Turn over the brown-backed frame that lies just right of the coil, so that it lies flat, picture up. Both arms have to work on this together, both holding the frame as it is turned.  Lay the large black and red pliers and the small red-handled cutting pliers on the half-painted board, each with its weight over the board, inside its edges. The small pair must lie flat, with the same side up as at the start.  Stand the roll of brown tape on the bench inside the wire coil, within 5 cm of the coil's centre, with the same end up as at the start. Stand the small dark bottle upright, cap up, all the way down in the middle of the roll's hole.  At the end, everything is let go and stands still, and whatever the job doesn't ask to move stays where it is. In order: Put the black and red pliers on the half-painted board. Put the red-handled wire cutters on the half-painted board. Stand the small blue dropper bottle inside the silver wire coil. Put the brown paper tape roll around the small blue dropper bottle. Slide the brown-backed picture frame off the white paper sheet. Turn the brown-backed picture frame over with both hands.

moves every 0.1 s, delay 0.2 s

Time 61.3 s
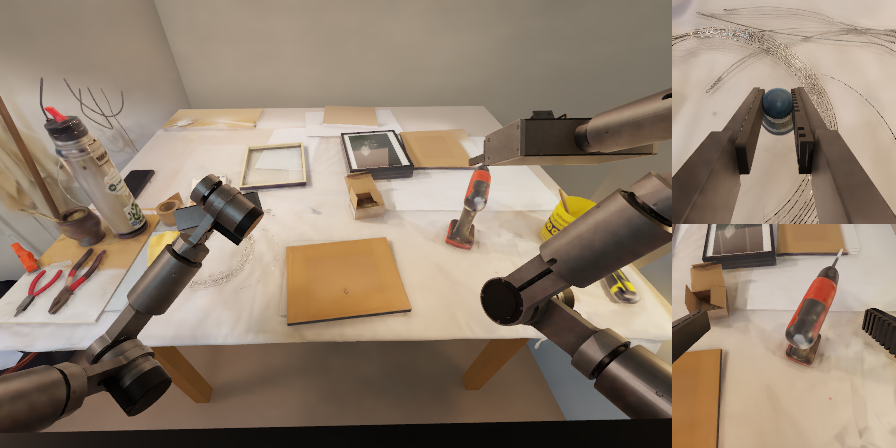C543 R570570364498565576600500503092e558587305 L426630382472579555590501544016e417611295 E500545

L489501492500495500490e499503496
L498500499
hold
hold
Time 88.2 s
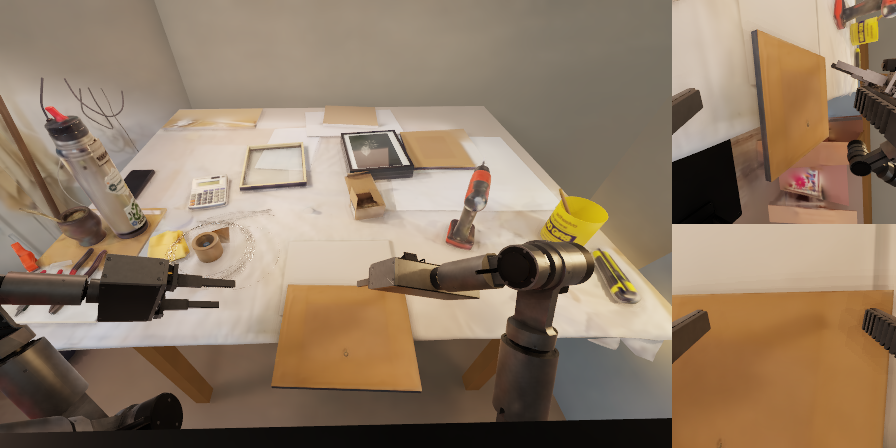C543 R521630338461580545592539511092e559625265 L447618325581550529555417492091e420627271 E500545

R505494490498498508500 L504499493498502496500
R505494489498498508500 L504499494499502496500e497503493
R506493489497497509500 L505499493499502496500e498504492
R506493489497497509500 L504500493499502496500
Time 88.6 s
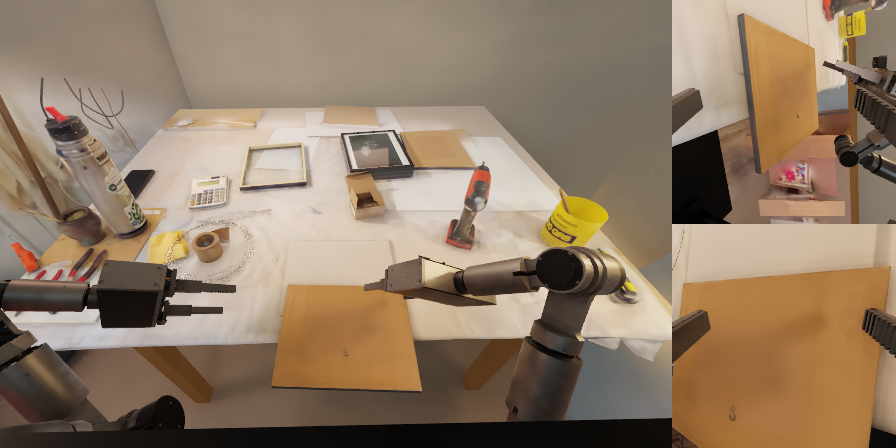C543 R524628334450576540586550512092e560626264 L449618323585545525549413492091e421628270 E500545

R505494490498497508500 L504499494499502496500
R506494490498497508500 L504499494498502496500
R506493489497497509500 L505499493498502496500
R506493488497497509500 L505499493499502495500
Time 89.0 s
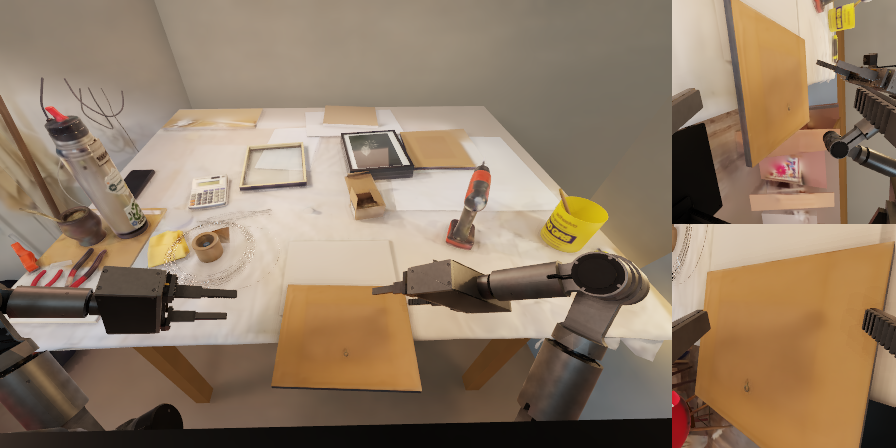C543 R526625329439571535578561514092e561626264 L451618320589541522543410492091e421629267 E500545

R505494490498498508500 L505499494499502496500
R506494490498498508500 L504499493499502496500
R506493489497497509500 L504499493499502496500
R506493488497497509500 L505499493498502496500
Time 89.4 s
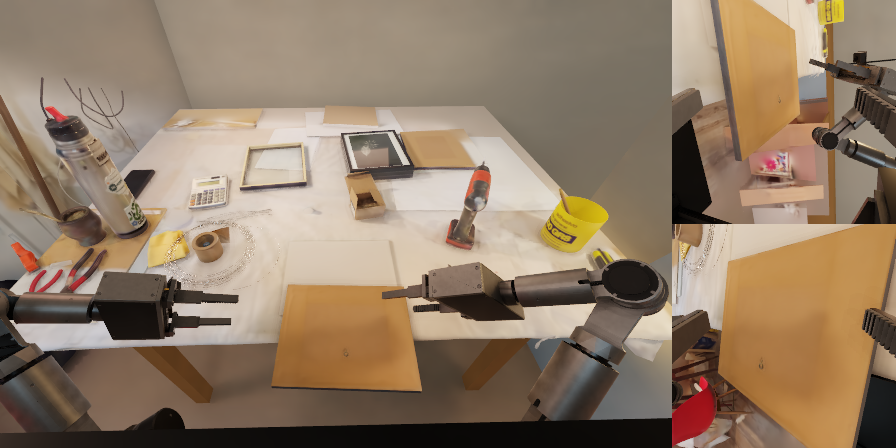C543 R529623325429564529569571514092e561626264 L453618317592535519537407493091e423629265 E500545

R505494490498498508500 L505499494498501496500
R505494490498498508500 L504499494499501496500
R506493489497497509500 L505499493499502495500e499503491
R506493489497497509500 L505499492499503495500e499503491
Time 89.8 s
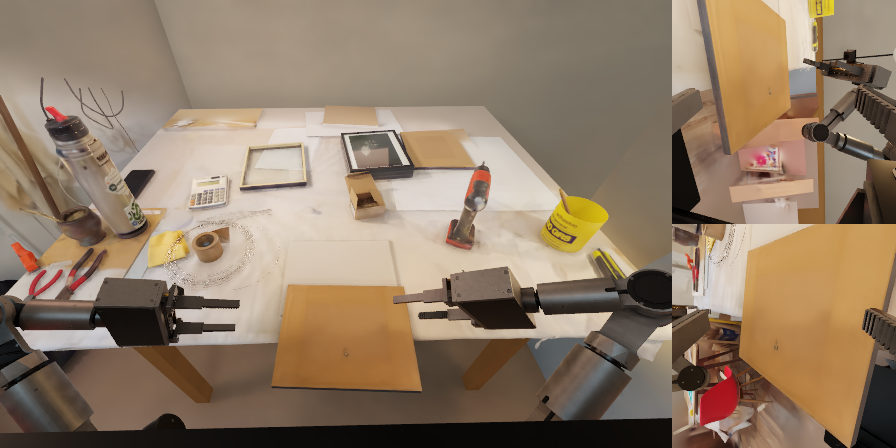C543 R531620320421556525560579513092e562626265 L455618314594530516532405494091e424630263 E500545

R506493490498497508500e511504499 L504500493499502496500
R506493490498497508500e513505498 L504499494499502496500
R507494489497497508500 L505499494498502496500
R506493488497497509500 L505499493498502496500
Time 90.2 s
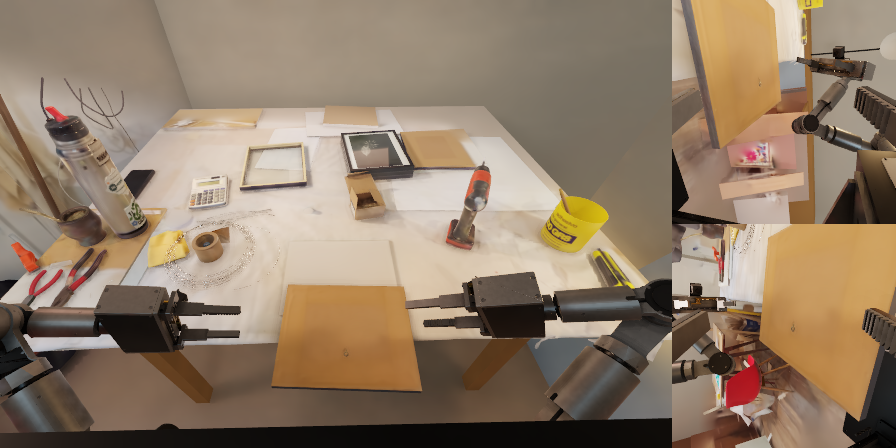C543 R534618316413546519548587512092e564627265 L457618311596524512525403494091e425631260 E500545

R505493490498498508500 L504499493499502496500
R506494490498498508500e511506494 L504499494499502496500
R506493489497497509500e515507492 L505499493499502496500
R507494489497497509500 L505499493499502495500
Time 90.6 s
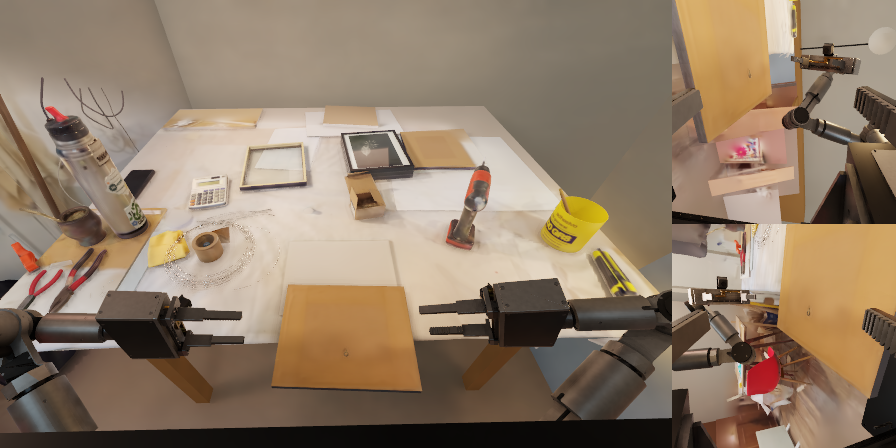C543 R537615311407536513537592510092e567627265 L459618309598518509519402495091e426631258 E500545

R506494490498498508500 L504499494498502496500
R505494491498498507500 L503498494498501497500
R505494491498498506500e514507490 L503498495499501497500
R504495492498498506500e517509486 L503499495499501497500
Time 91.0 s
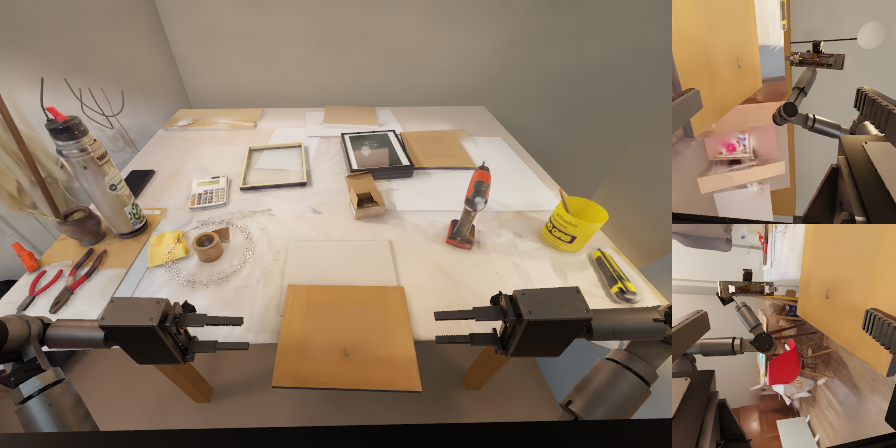C543 R539613307403524509525596508092e570630262 L461617306599513506513401496091e428632256 E500545

R504497493498498505500 L503499496499501497500
R503496494499498505500 L503499496500501497500
R503496495499499505500 L503499497500501498500
R503497496499499503500e513505489 L502499498499501498500
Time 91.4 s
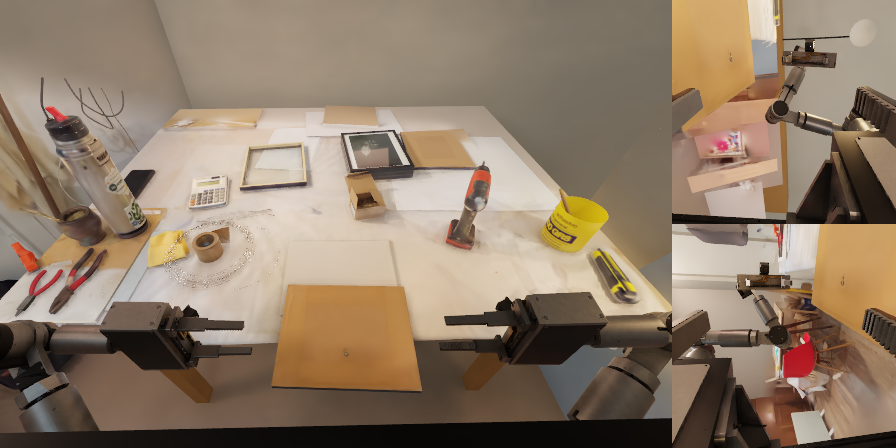C543 R541611304401516505517598506092e575632259 L462617304600508505509400497091e429632254 E500545

R502497496499499503500e517506487 L501499498e497501496
R503498495499499503500 L501499497500501499500e497501495
R502497496499499503500 L501500497499501499500
R502497497 L502499498499501498500
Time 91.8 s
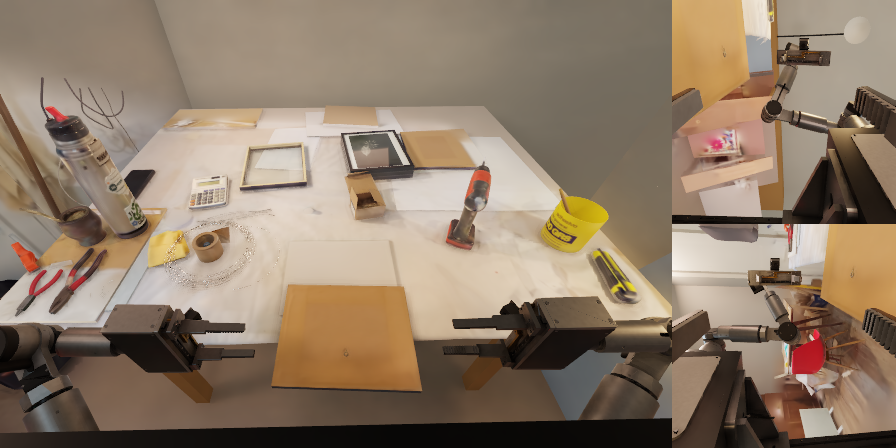C543 R542610302401511503511599504092e578634256 L463617303600506503506400498091e430632253 E500545

R502497497499499502500e510503492 L502499498
R502498497499499503500e511503490 L501499498
R502499497 L501499498500500499500
R501498497499499502500 L501499498
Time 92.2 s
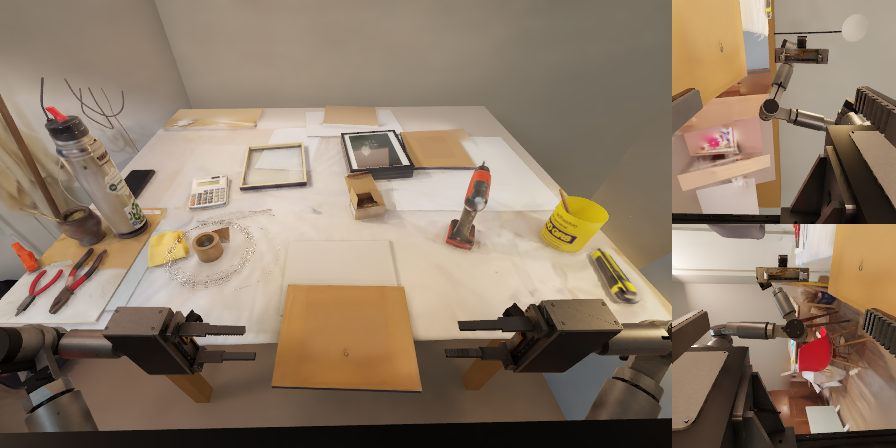C543 R543609301400507502508600503092e580634254 L464617302600504502504400499091e430632252 E500545

R501497497499499503500 L501499498499501499500
R502497497e507501493 L501499499499501498500
R502497497500499502500e508502492 L501499499
R502498497499499503500 L501499498
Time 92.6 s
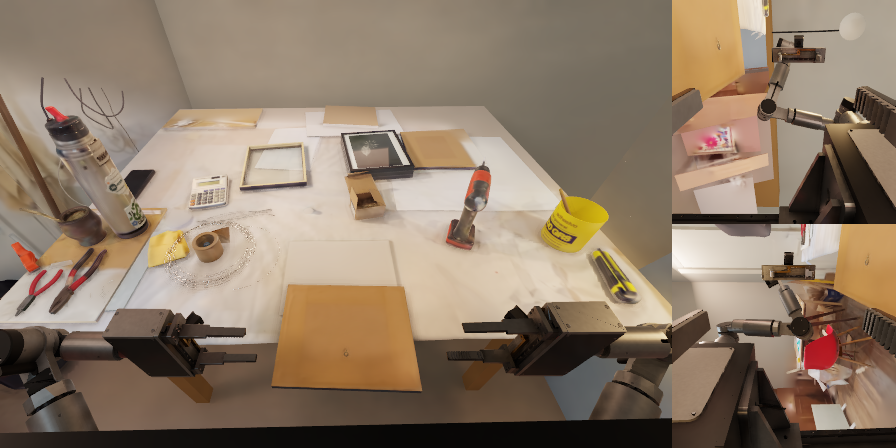C543 R543608299400504501504600502092e581635252 L464617302600502501502400499091e430632251 E500545

R502498497 L502499498500501499500
R501498497500499502500 L501499498
R501499499
Re504500497
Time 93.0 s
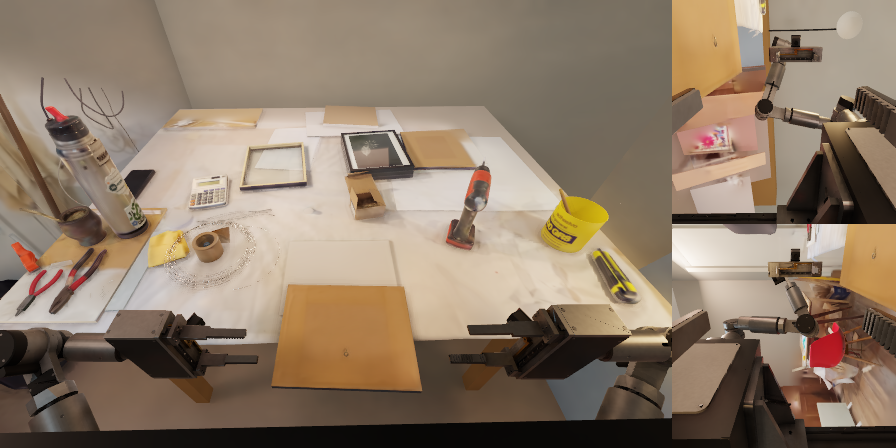C543 R544608298400501499501600501092e583635250 L464617301600501501501400499091e430632251 E500545

hold
hold
hold
hold
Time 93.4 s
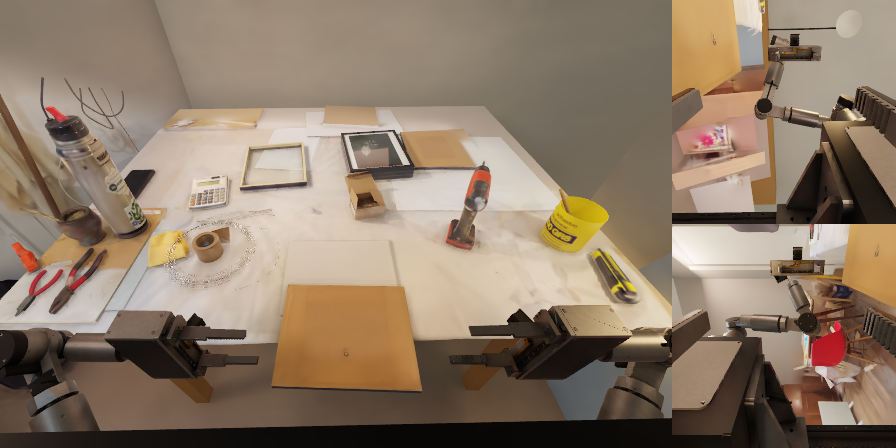C543 R544608298400500499500600501092e584636250 L465617301600501500501400499091e430632251 E500545

R499505500500500500460 L500503498500500499460
R498511500500501500460 L499507497500500499460
R498513500499501500467 L498509496499500500469
R498513500499500500480 L498509495500500500482
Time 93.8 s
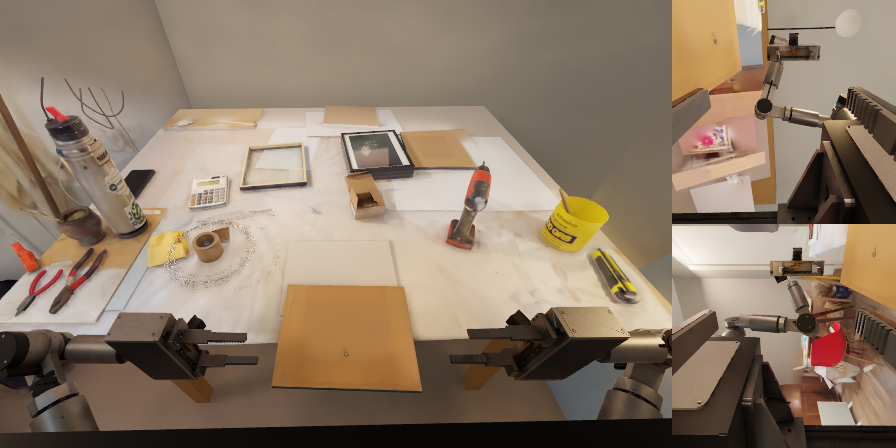C543 R544609298400500499500600501076e584636249 L465618300600500500500400499075e430632250 E500545

R498513500500500500492 L498508495500500500493
R498513500 L498508495
R498513500 L498509495
R498509500 L498507497
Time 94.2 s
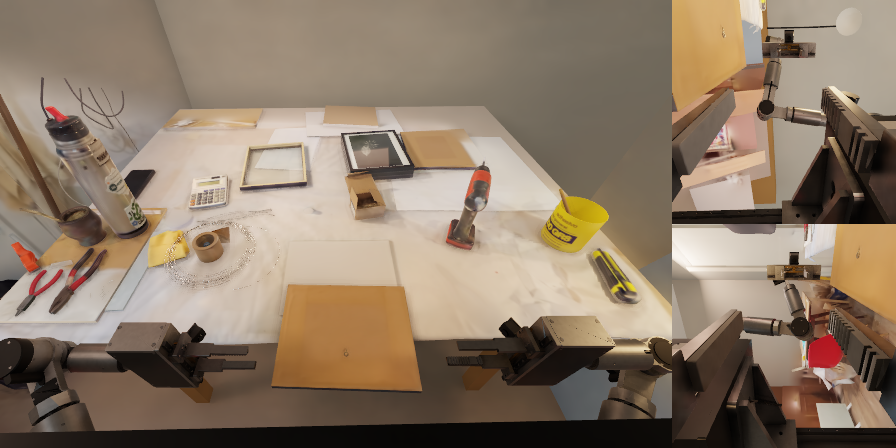C543 R544615298400500500500600501051e584636246 L464622298600499500499400499051e430633247 E500545

R499509500 L499507499
R499512500 L500509499
R499514500 L500510499
R499514500 L500509500
